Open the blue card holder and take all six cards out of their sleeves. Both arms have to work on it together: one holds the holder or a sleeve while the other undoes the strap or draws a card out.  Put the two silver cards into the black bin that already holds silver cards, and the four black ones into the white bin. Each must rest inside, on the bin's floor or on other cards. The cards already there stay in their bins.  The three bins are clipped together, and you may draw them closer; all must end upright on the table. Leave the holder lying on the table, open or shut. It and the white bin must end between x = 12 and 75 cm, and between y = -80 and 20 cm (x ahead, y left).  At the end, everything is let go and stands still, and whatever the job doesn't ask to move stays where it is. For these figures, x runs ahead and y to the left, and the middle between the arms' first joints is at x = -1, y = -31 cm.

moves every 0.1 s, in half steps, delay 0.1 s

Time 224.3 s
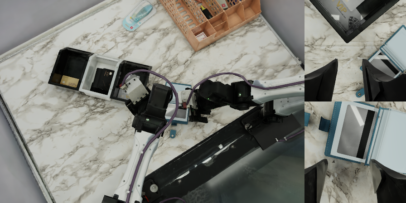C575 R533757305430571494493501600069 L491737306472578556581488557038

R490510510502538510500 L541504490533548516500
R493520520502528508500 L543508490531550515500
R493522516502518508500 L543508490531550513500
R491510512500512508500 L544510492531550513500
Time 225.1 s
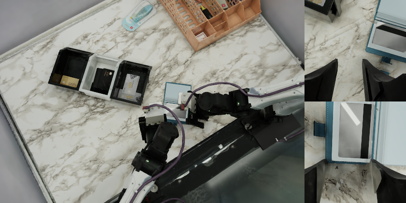C575 R533761304429570506509501600069 L499744294493561579599497511038

R494496506500508508500 L566516499530546505500
R496498504500506506500 L572522509526534501500
R496498502 L567520515524522497500
R496496500 L561512525520512493500
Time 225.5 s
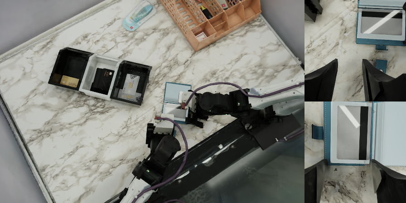C575 R532761305428569508512501599069 L506750291506554584600503491038

R498498500 L545502524520504491500
L535496524519500489500
L533494522519500487500
L531500517515500489500
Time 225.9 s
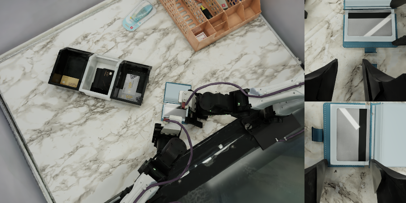C575 R532760305427568509513501599069 L511754292508551586599505487038

L527504513512500491500
L528502511511500488500
L528504511511500488500
L528506509511500488500
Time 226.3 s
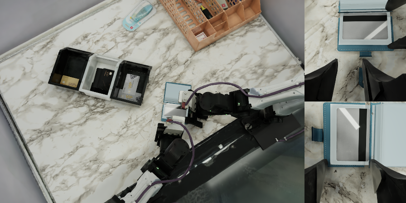C575 R532760305427568509513501599069 L514755293509548587599506487038

L524504507509500488500
L520498507509500488500
L516492507507500488500
L514494507506500490500
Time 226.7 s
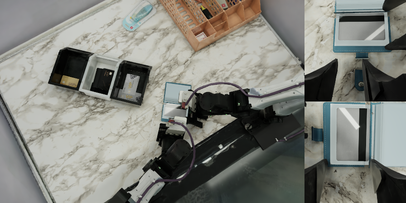C575 R532760305427568509513501599069 L515756294509546588599505487038

L514498505504500490500
L514498505504500490500
L512498503502500492500
L508498500502500494500
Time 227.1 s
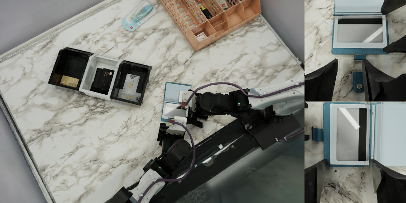C575 R532760305427568509513501599069 L516756294509545589599504488038

L506496500
hold
hold
hold
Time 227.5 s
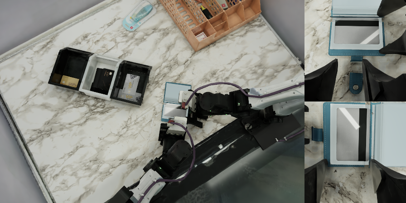C575 R532760305427568509513501599069 L517756294511544589599501488038

hold
L498504500
hold
hold
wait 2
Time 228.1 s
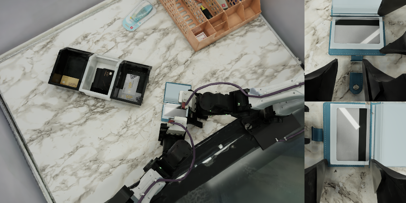C575 R532760305427568509513501599069 L517756294510544589599501488038

hold
R502500498500500498493
R502500496500500500493
R502500494500500500495
R500500494
R500502496
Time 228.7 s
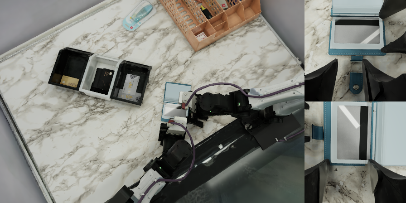C575 R532761304428568508512501599063 L517756294510544589599501488038

R498504498
R496504500
R496506500
R496506500
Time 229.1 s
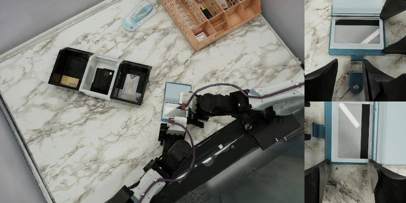C575 R533761304428569508512501599063 L517756294510544589599501488038

R496506500
R496506500
R496506500
R498506500
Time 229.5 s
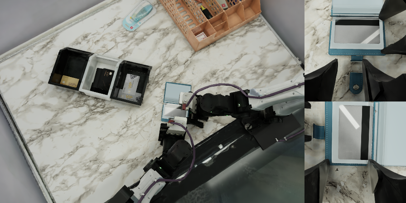C575 R532761304427568508512501599063 L517756294510544589599501488038

R502506500
R506504500
R506504500
R506504500
